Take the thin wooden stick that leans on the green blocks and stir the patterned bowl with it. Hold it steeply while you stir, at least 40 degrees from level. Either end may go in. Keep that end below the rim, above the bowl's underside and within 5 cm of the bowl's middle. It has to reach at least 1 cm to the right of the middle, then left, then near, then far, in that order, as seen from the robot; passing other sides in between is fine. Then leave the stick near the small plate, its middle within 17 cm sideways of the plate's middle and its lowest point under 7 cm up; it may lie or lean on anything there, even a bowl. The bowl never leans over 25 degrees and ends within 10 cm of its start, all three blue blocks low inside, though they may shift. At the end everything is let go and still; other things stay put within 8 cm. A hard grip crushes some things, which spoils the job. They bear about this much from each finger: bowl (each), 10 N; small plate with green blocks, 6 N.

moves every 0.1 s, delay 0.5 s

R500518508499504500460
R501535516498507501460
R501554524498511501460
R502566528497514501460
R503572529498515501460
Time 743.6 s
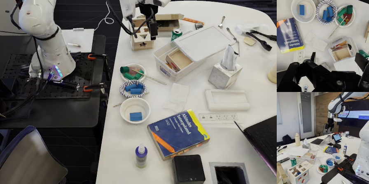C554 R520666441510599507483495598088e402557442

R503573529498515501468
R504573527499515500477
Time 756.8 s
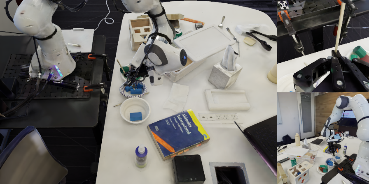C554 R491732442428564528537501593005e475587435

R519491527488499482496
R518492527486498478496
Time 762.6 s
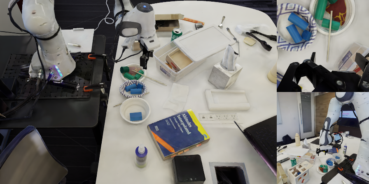C554 R520739466506600501537497593088e464577457

R502501500
R502501500
R503501500
R503500500
R502500500
R502500500
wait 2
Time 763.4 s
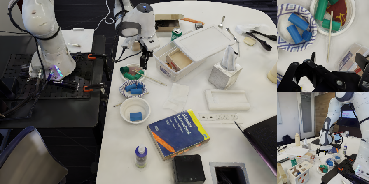C554 R520739466506600501537497593088e464577457

hold
hold
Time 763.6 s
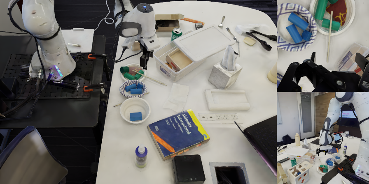C554 R520739466506600501537497593088e464577457

hold
hold
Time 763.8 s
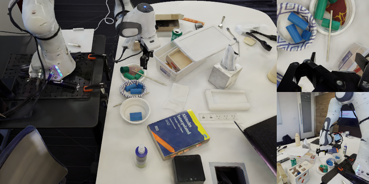C554 R520739466506600501537497593088e464577457

hold
hold
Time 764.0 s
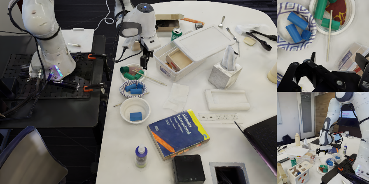C554 R521739466506600501537497593088e465577457

done
